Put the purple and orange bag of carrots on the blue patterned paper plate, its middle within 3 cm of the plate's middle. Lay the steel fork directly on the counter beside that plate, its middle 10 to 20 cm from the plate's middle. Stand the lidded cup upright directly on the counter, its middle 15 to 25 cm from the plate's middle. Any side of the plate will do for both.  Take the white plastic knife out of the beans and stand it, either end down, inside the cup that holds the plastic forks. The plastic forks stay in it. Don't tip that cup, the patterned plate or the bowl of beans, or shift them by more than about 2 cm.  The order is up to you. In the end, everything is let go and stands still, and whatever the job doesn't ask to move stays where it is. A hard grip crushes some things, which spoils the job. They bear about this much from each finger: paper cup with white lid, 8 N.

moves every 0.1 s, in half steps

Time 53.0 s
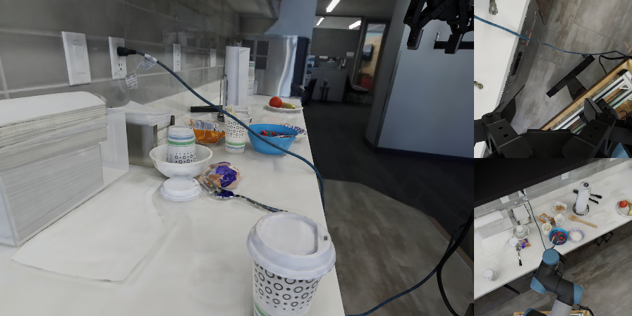C521 R599492399498600501599502516085

R484508510502496501460
R471518520506494502460
R445534538510488503460
R430546547512484504460
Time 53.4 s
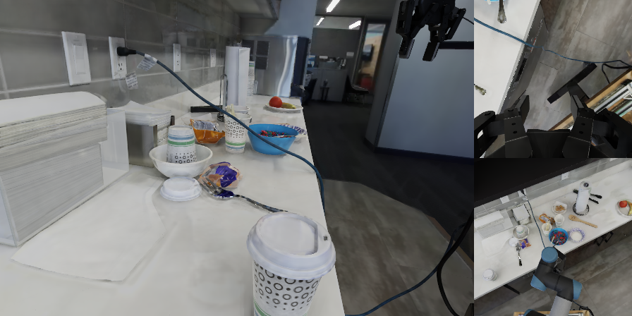C521 R593495404496600505598503521049

R410558559513480506469
R402566566515478504476
R397570569516478505488
R397572569516476505500
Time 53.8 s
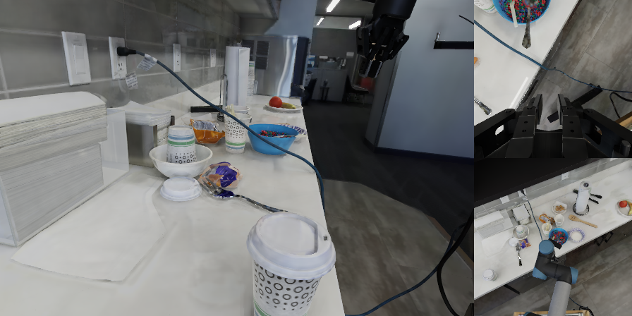C521 R575506416491598515594504534021

R398574567518476506500
R401580567519474505500
R409586563518476504500
R416594561516476505500
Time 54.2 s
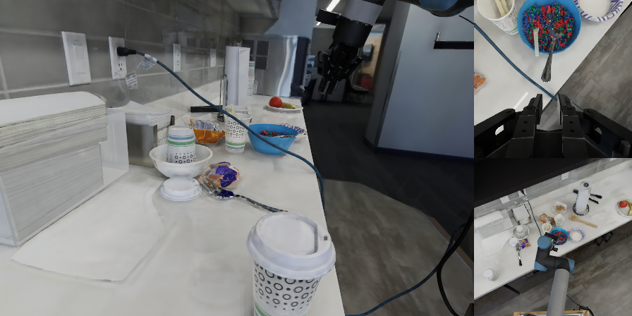C521 R559517428484596524588503547021

R435590550513480503500
R449584542512482504500
R469564524507488501500
R480552515504492501500
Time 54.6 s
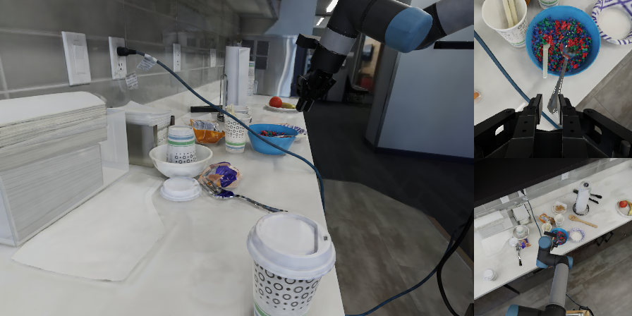C521 R547531437478593530582501557021

R493528502
R498518499
R502508497
R502508497
R502508497
R502508497
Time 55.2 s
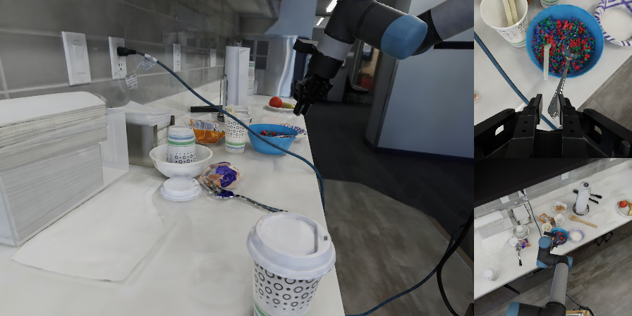C521 R547534437478593531581500558021

R502506497
R501504498
hold
hold
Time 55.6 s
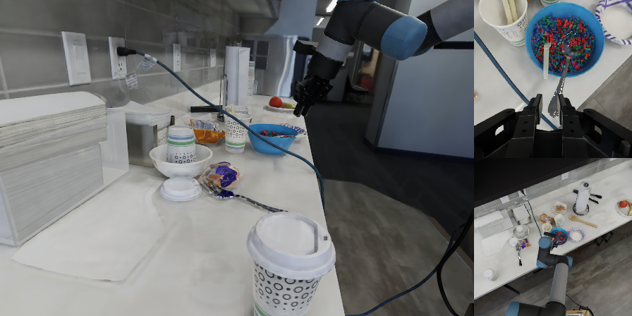C521 R547534437478593530581500558021

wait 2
R492512504
R484526510
R471546520
R463556527
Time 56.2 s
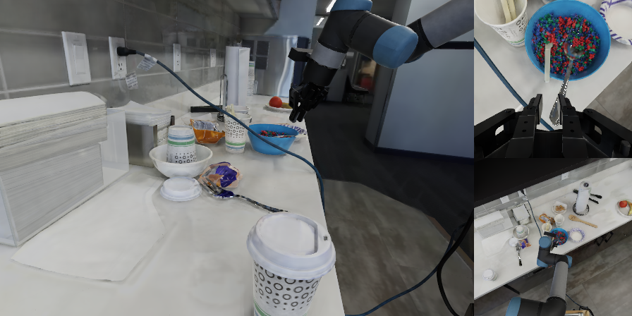C521 R544540439479593530581500558021

R465562528
R472560526
R481546521
R486534517
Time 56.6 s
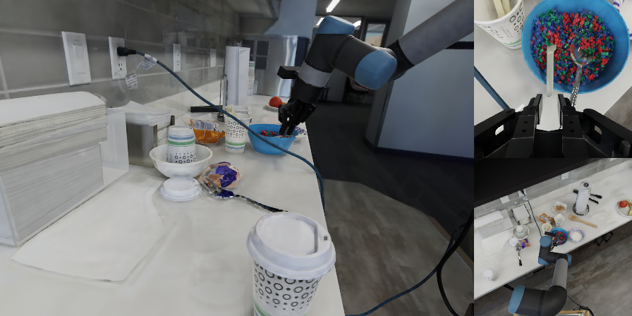C521 R540551443479593530581500558021

R490522513
R491520511
R494510508
R495502506
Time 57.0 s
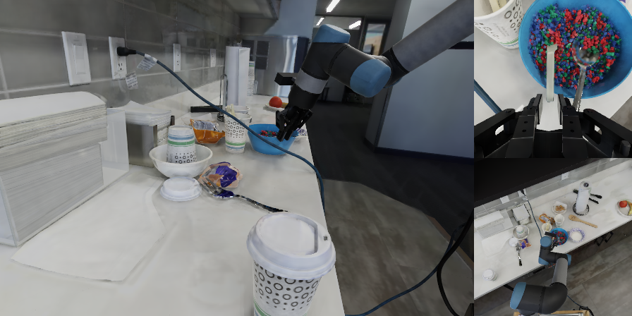C521 R539554444479593530581500558021

R496496505502502501479
R498494503502502501479
R498496503502502501480
R498496503500500500492
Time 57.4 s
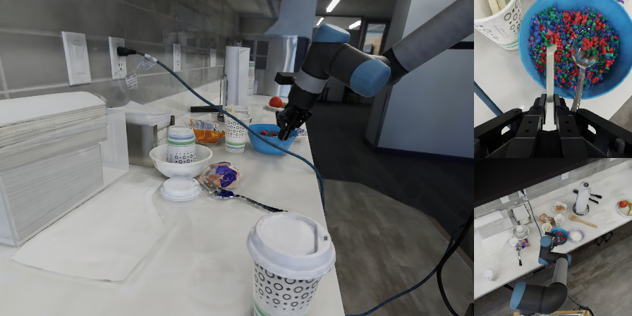C521 R539554444479593530582500557009

R499498502500500500491
R499498502500500500491
hold
hold
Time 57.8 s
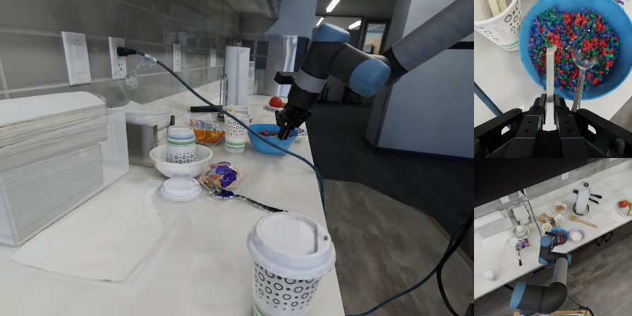C521 R538554445479593530582500558009

R506482492492500494491
R514466483483500489491
R517446475475500483491
R518440474474500482491
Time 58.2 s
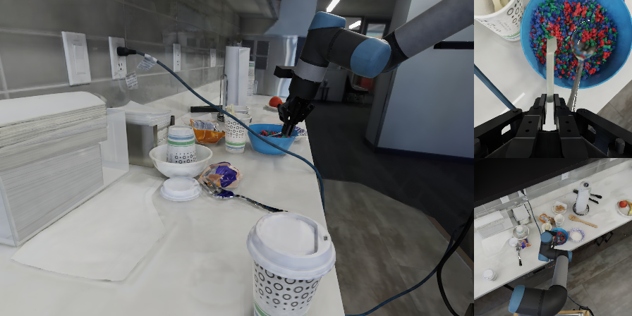C521 R541548441486597520582500558009

R516434477472500480491
R515432478472500480491
R500422490472518490491
R490412497471534498491
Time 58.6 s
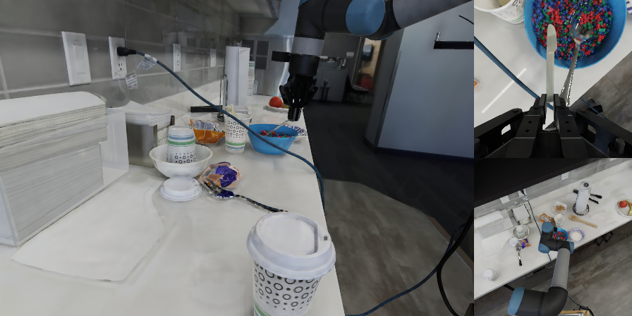C521 R542536437496600502585502553009

R477404507469548504491
R473402509468548502491
R468404515469550504491
R466406514468552502491
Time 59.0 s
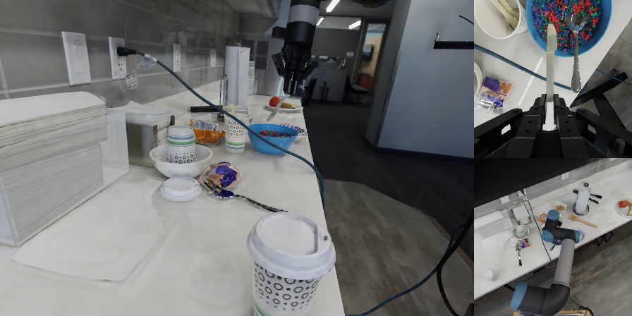C521 R537518439492598484597511524009

R461418517468552502491
R454426520468552502491
R445444525468550502491
R438454527468550502491
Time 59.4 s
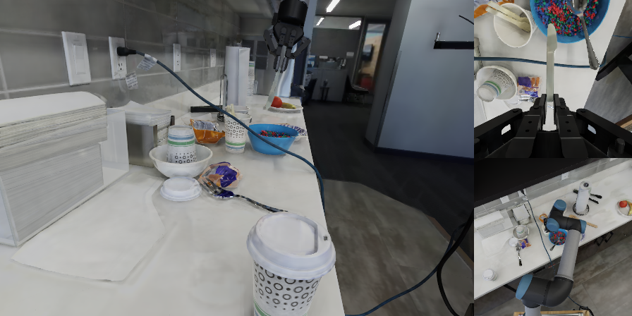C521 R528505442483593468598514489009

R427472531468550502491
R420482534468550502491
R412496537468550502491
R408502539468550502491
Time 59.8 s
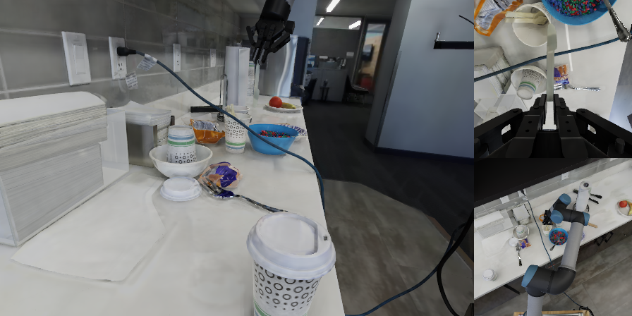C521 R513502447470585457590510457009

R408506539468550502491
R411504539469548504491
R432504531476536501491
R450504524483526502491
